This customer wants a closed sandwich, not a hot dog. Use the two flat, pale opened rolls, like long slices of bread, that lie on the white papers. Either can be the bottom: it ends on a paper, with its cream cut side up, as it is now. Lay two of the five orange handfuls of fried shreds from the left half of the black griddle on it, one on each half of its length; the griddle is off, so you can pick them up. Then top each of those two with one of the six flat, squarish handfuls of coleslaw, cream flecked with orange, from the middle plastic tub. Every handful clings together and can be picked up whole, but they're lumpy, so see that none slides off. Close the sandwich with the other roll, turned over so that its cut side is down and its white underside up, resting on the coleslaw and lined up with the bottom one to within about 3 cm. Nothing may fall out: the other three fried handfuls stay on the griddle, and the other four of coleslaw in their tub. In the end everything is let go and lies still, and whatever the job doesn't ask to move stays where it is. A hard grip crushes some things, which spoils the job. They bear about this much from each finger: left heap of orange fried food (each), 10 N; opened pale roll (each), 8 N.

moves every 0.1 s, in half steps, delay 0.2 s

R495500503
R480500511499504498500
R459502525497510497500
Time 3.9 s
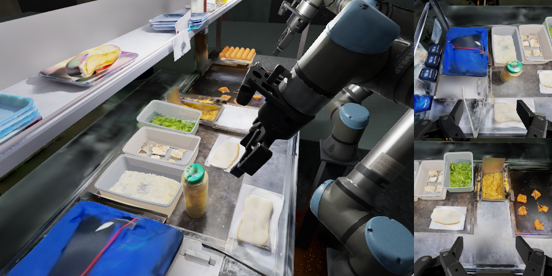C537 R568587519455588515528498596088 L512586347454588516530498595087

R436504540497516495500
R416512557494520493500
R400524576494524493500
R388540600492528492500
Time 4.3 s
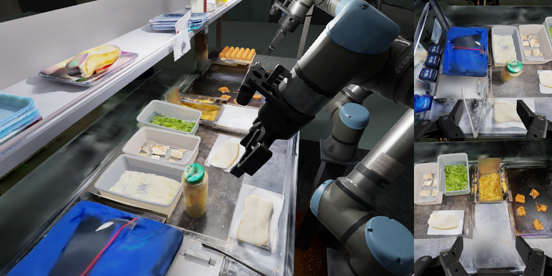C537 R558588526459589517536499593088 L512586347454588516530498595088

R383560620492532492500
R381580643491534490500
R388604662491534490500
R399626682489536490500
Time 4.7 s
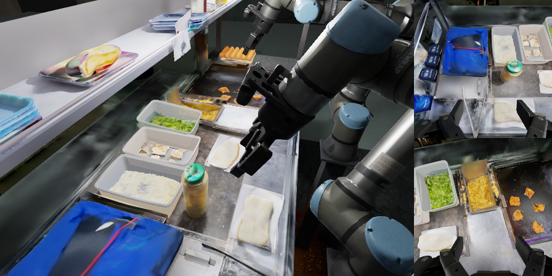C537 R537598546467592519554501584088 L512586347454588516530498595088

R418650691490536492500
R439668698490536492500
R461682698490534492500
R485690692488534493500
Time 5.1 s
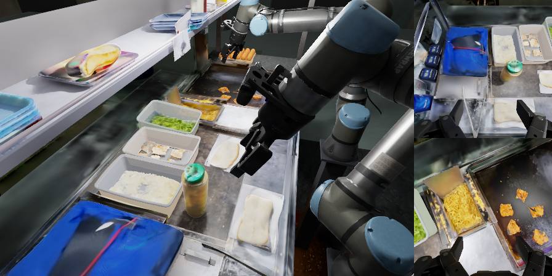C537 R521624581477595520571503570088 L512586347454588516530498595088

R506690678488532495500
R522682660490528494500
R531664634493524496500
R534638607493520496500
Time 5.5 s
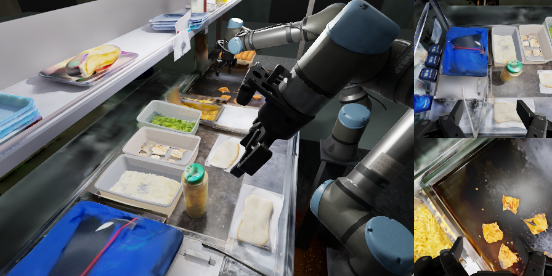C537 R520658614485597517584504554088 L512586347454588516530498595088

R531606577495514497500
R519566547496508499500
R509530518
R502508506
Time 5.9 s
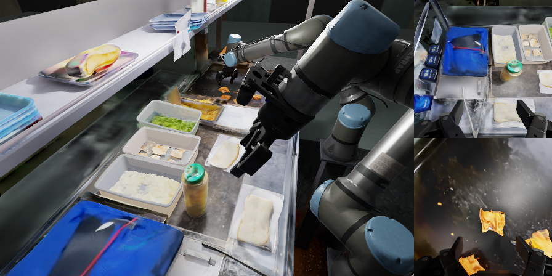C537 R526679630488598515589504545088 L512586347454588516530498595088

hold
hold
hold
R494508508497500497481
R488514516492498492481
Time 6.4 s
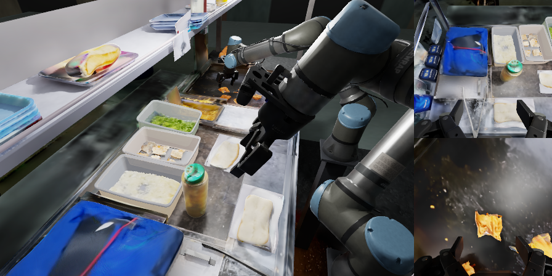C537 R526680631488598514590505544088 L512586347454588516530498595088

R487516520489498490481
R490520517489498490495
R491522515487498489500
R494526508486496487500
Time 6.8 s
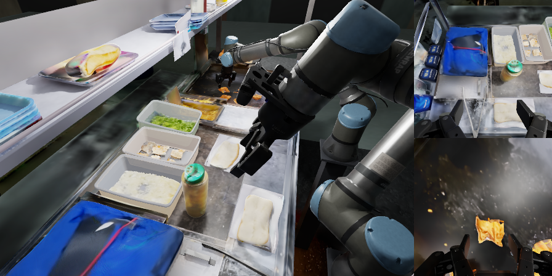C537 R524682633493599509589503545069 L512586347454588516530498595088

R497524503484496488500
R502524499490498492500
R500520500
R502514499
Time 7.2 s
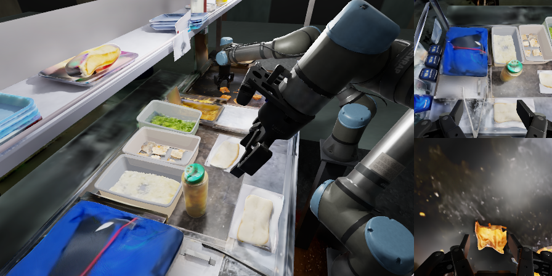C537 R523686635500600500588500547068 L512586347454588516530498595087

R500510500
R500506500500500500482
R500506500500500500482
R500502500500500500482
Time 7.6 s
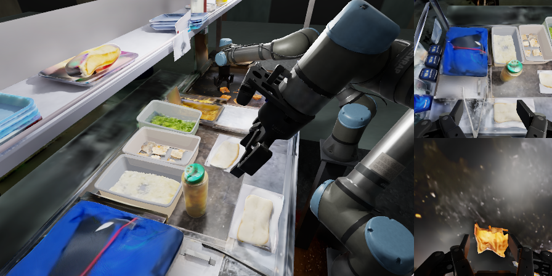C537 R523688635500600500588500547068 L512586347454588516530498595088

hold
R503490495
R502478493
R504468491
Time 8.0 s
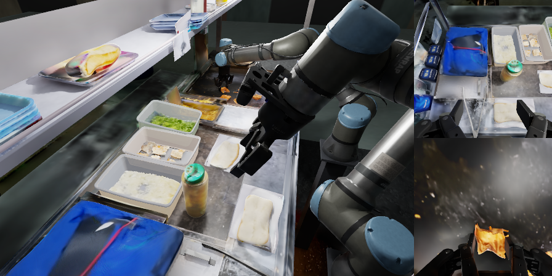C537 R523688635500600500588500547051 L512586347454588516530498595088

R500462492
R500466494
R503470487502502499500
R505474480
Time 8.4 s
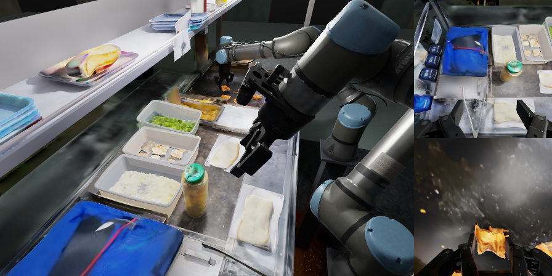C537 R524683633500600499589500547051 L512586347454588516530498595087

R505474474
R504476474501502502500
R504476474
R505474474
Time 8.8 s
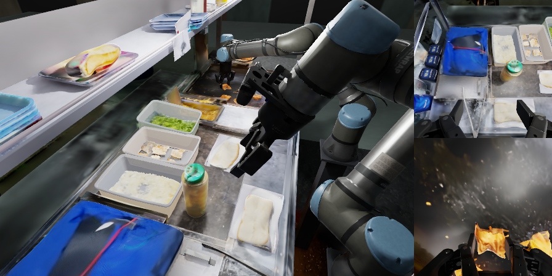C537 R525679629501600500589499545051 L512586347454588516530498595088

R505474474500502500500
R505478478
R505480478
R506478478501502502500
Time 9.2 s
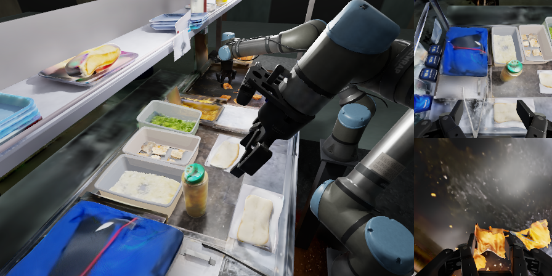C537 R526676624501600499590500544051 L512586347454588516530498595088

R505476474
R505476474
R505476474500502500500
R505476474
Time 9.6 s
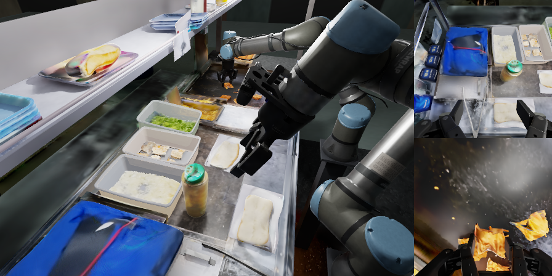C537 R528673620500600499590500543051 L512586347454588516530498595088

R505476474500504500500
R504480476
R512460451502504501500 L502474506
R521440422502506501500 L503448512
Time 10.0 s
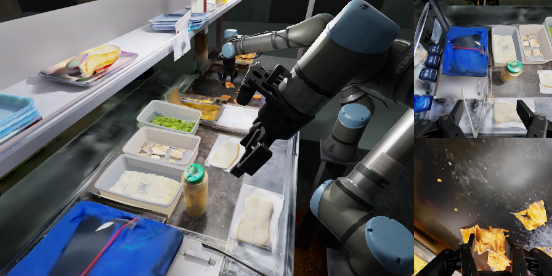C537 R529669615501600499591500541051 L512586347454588516530498595088

R529422399502508501500 L504426515
R528424402500508500500 L507426517
R528426402500508500500 L507422517
R528426402500508500500 L507422517
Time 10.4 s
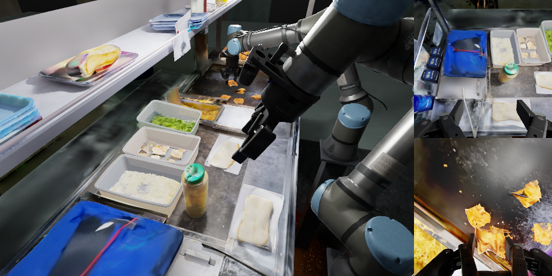C537 R534658600500600500593500537051 L513575349454588516530498595088

R526428404501508502500 L505422517
R525432408500508500500 L505424517
R520446428 L504434515
R515460446 L503446512
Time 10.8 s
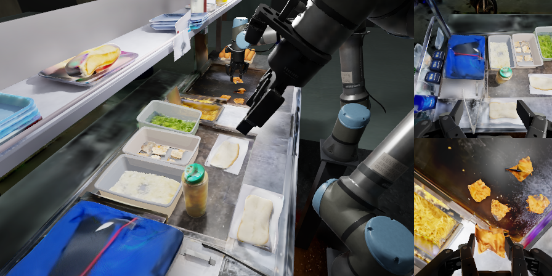C537 R539646582500600500595500532051 L514561352454588516530498595088

R508480475 L502472506
R503490489 L501488502
hold
hold
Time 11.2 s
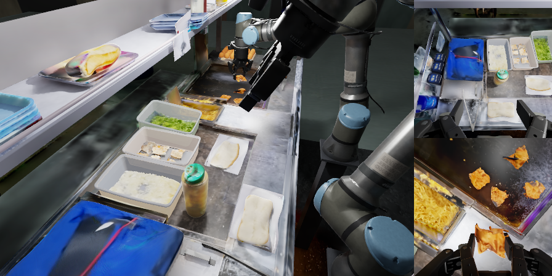C537 R541641576501600500595500531051 L514554354454588516530498595088

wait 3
R492502492
R473506468
R444512430
R418520387
R400526349
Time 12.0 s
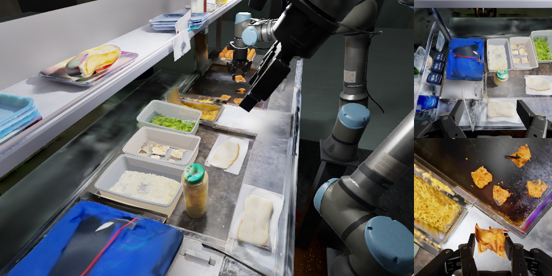C537 R536641570501600500595500531051 L514554354454588516530498595088

R392532309
R393538274500502500500
R403542242
R423544218
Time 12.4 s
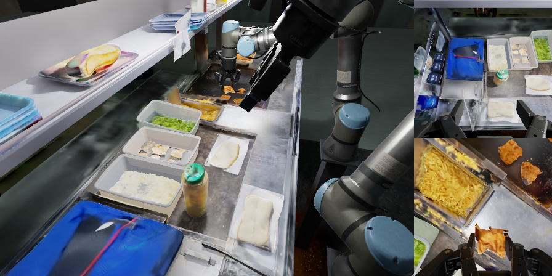C537 R517646537500600500595500531051 L514554354454588516530498595087

R448544201
R478544191
R507546190
R514530304
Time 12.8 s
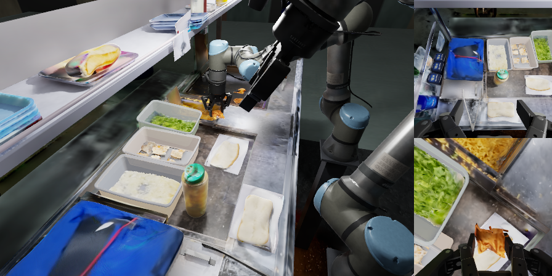C537 R506654483500600500595500531051 L514554354454588516530498595087

R533530311
R555532293
R587540227
R600536260
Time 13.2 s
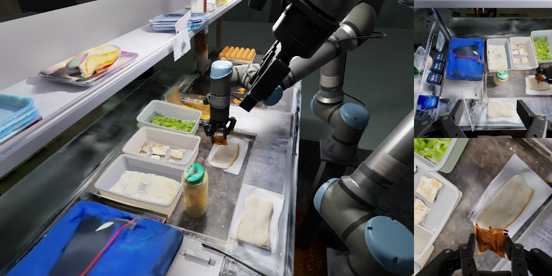C537 R512660441500600500595500531051 L514554354454588516530498595087

R607534294
R606530329
R595524367
R574518404
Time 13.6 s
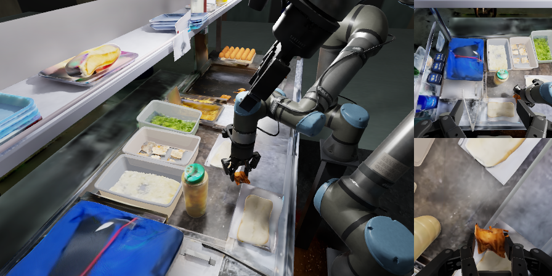C537 R531665401500600500595500531051 L514554354454588516530498595087

R545512445
R519508476
R505504495
hold
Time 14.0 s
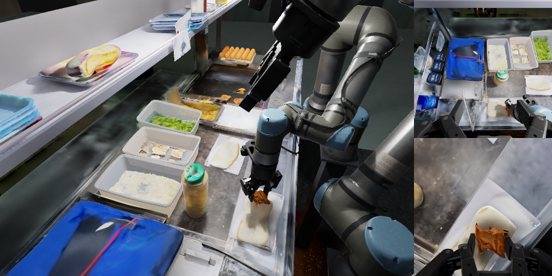C537 R541668388500600500595500531051 L514554354454588516530498595087

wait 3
R498512501
R498522499
R498528499
R498528499
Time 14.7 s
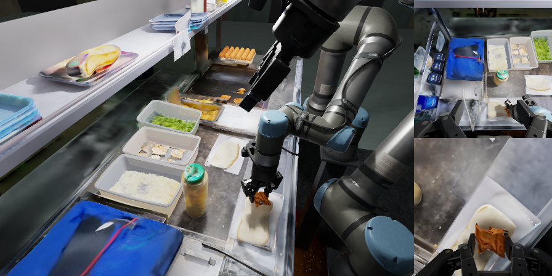C537 R541669388500600500595500531051 L514554354454588516530498595087

R500524500
R500522500
R500514500
R498510499
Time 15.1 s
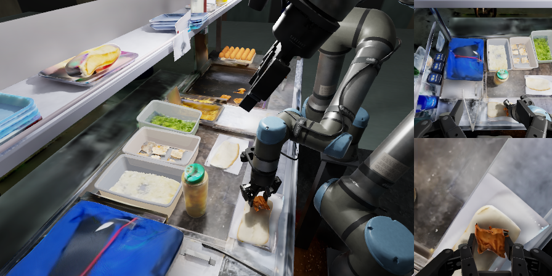C537 R541674388500600500595500531051 L514554354454588516530498595087

R500504500500500500526
R500502500500500500526
R500500500500500500526
R499498498500500500514
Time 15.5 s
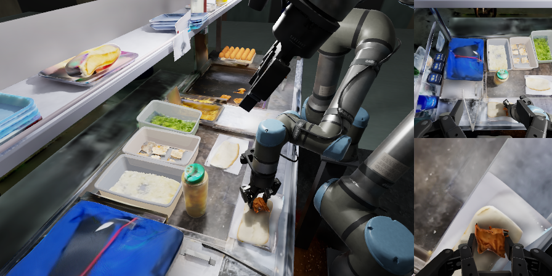C537 R541675388501600500595499531062 L514554354454588516530498595087

R502472506500504500500
R503444512500506500500
R516424545499520502500
R528424573499532502500
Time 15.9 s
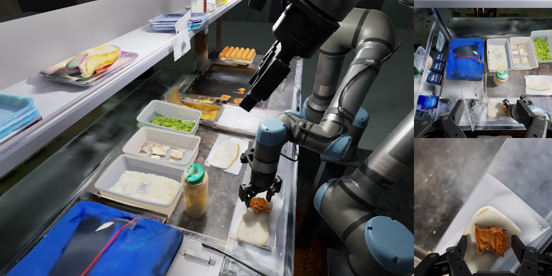C537 R542671389501600500596499529076 L514554354454588516530498595087

R536428596500542500500
R536428596500544500500
R536430596500544500500
R538430596500544500500
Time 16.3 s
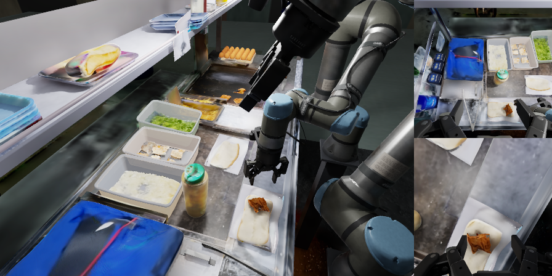C537 R547658404500600500600500506076 L514554354454588516530498595087

R538430596500542500500
R538430597500542500500
R538430597500542500500
R536432596500542500500
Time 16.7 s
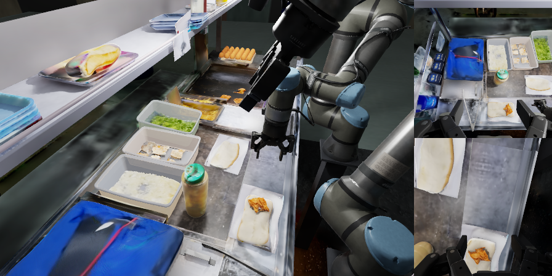C537 R554645421500600500598500479076 L514554354454588516530498595087

R537434592500542500500
R534436590500540500500
R527450570500530500500
R518462551498522501500
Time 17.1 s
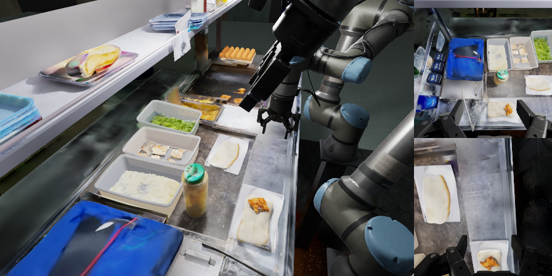C537 R561633438501600500589500454076 L514554354454588516530498595087

R508482523498510501500
R504490509
hold
hold
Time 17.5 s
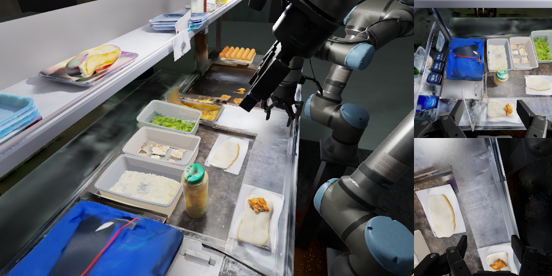C537 R563628445500600500584500446076 L514554354454588516530498595087

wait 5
R493502504
R473504515
R443508536501502502500
R413514560
R389522589
R373530622501504502500
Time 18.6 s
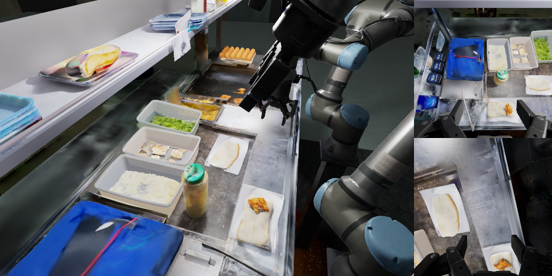C537 R555629450499600500584500445076 L514554354454588516530498595087

R365542656
R365554693501506504500
R375566730
R396578763503504503500
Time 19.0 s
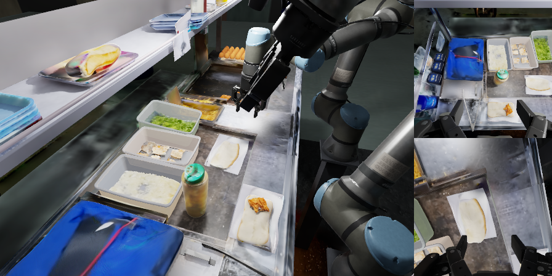C537 R531636477498600500582502443076 L514554354454588516530498595087

R423588789502504501500
R463560688
R486564696502504501500
R505576722
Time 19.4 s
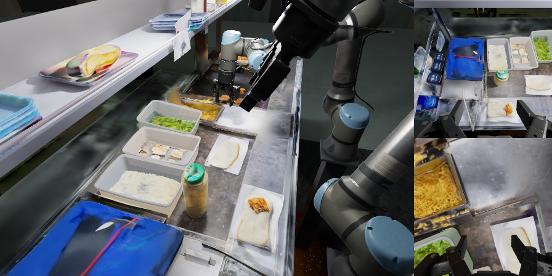C537 R515650524497600501581504441076 L514554354454588516530498595087

R507568699
R527568681502502499500
R545574693
R571594744504504501500
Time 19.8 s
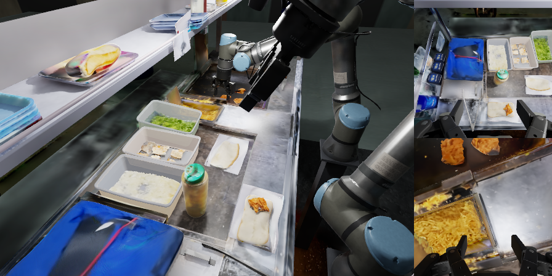C537 R516660555495600502580505440076 L514554354454588516530498595087

R574580695
R567564644
R544542590
R520520536
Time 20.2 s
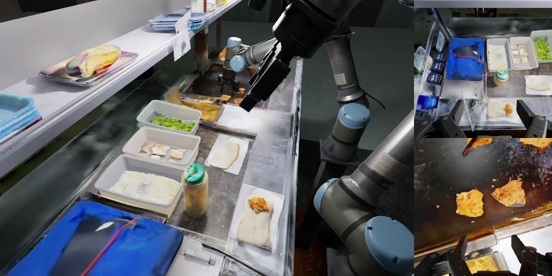C537 R529675594495600504579507439076 L514554354454588516530498595087

R504506509
hold
hold
hold
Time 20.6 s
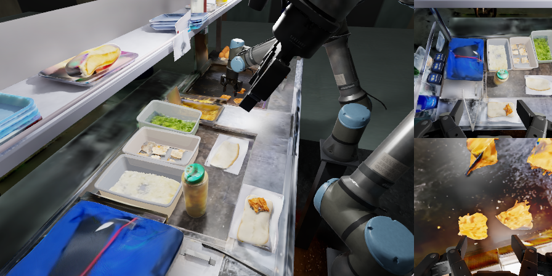C537 R531677598495600504579507439076 L514554354454588516530498595087

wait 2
R496510507
R487516514499502498500
R485514514
R485512514497500497500
R486514516
R488514516
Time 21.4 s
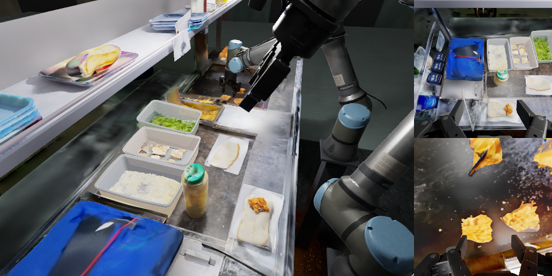C537 R529679600496600504579505439076 L514554354454588516530498595087

R488514516499500498500
R486514516498500499500
R485514514
R492516508497502497500
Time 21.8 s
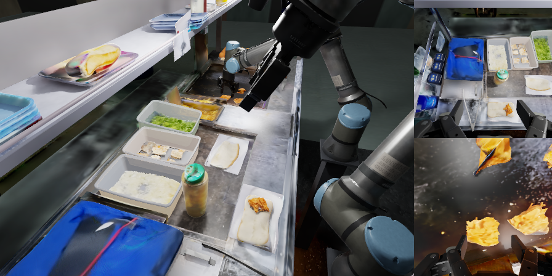C537 R526682603498600502579503439076 L514554354454588516530498595087

R493516506
R497520505497500497500
R499520502497498497500
R500518500
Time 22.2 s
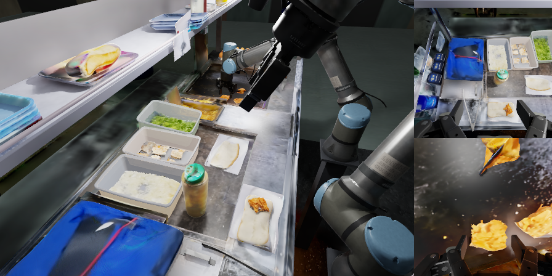C537 R525685605499600501579501438076 L514554354454588516530498595087

R501516502
R500512500
R500510500
R502504499500500500482
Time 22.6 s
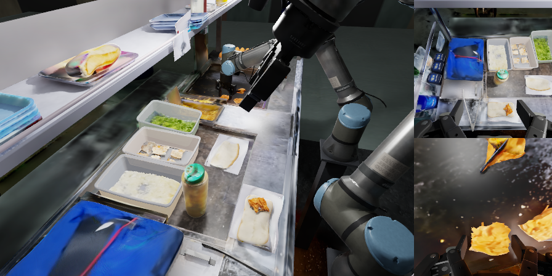C537 R525688605500600500579500439076 L514554354454588516530498595087

R502502499500500500482
R500502500500500500482
hold
hold
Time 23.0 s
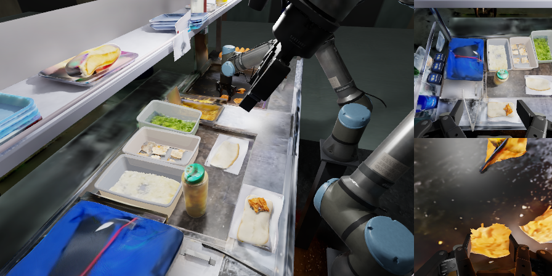C537 R525689605500600500579500439059 L514554354454588516530498595087

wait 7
R500500500
R501470498
R501442496
R507410473500490500500
R510400452501480502500
